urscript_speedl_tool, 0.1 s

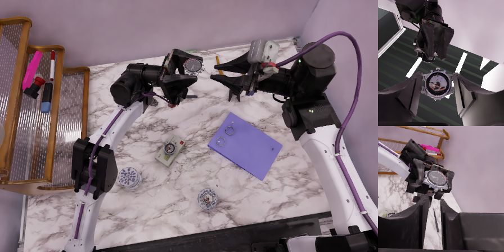R 60 493 344, -96 0 27, 26 -34 91, 18. L 8 515 361, 95 -19 -24, 26 5 96, 50. Camera 891, -1 92 39, 100 1 0

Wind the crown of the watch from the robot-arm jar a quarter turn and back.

speedl(in_tool([0.000, 0.000, 0.000, 0.00, 0.00, 0.00]), a=5) # right
rq_move(201) # right
speedl(in_tool([0.000, 0.000, 0.000, 0.00, 0.00, 0.00]), a=5) # left
rq_move(231) # left
